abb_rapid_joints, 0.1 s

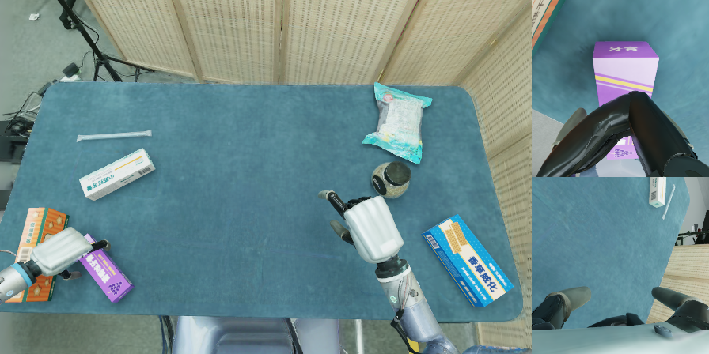R joints 37 -76 -5 -106 -84 95 -24, 385 -155 259, 40 58 -71, 59 43 68, 61, tips -8 90 121, -24 143 137, -25 77 86, -40 78 73, -56 70 69. L joints -29 -76 22 -43 109 76 -32, 299 402 41, -21 -23 -95, 73 -69 0, 77, tips 10 77 129, 26 143 142, 32 71 98, 44 75 81, 57 70 67. Camera 233 -34 850, 35 0 -94, 2 -100 0
T_ROB_R: MoveAbsJ [37.4,-76.3,-4.6,-106.1,-83.8,94.9,-23.6], vmax, fine, tool0;
T_ROB_R: g_MoveTo 61.3;
T_ROB_R: Set_thumb [-7.6,89.5,121.0];
T_ROB_R: Set_index [-24.1,143.4,136.6];
T_ROB_R: Set_middle [-25.3,76.7,86.0];
T_ROB_R: Set_ring [-40.3,77.9,73.3];
T_ROB_R: Set_little [-56.3,69.7,68.8];
T_ROB_L: MoveAbsJ [-28.6,-75.8,22.4,-43.1,109.3,75.6,-31.7], vmax, fine, tool0;
T_ROB_L: g_MoveTo 77.4;
T_ROB_L: Set_thumb [10.2,76.8,128.7];
T_ROB_L: Set_index [25.7,143.3,142.5];
T_ROB_L: Set_middle [31.9,70.6,98.4];
T_ROB_L: Set_ring [43.9,74.7,80.8];
T_ROB_L: Set_little [57.3,70.3,67.0];

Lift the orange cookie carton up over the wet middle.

T_ROB_R: g_MoveTo 67.7;
T_ROB_R: Set_thumb [-7.5,89.9,120.6];
T_ROB_R: Set_index [-24.1,142.9,136.7];
T_ROB_L: MoveAbsJ [-30.9,-67.6,22.7,-52.3,108.9,75.0,-31.5], vmax, fine, tool0;
T_ROB_L: g_MoveTo 85.1;
T_ROB_L: Set_thumb [10.2,77.2,128.5];
T_ROB_L: Set_index [25.7,142.9,142.5];
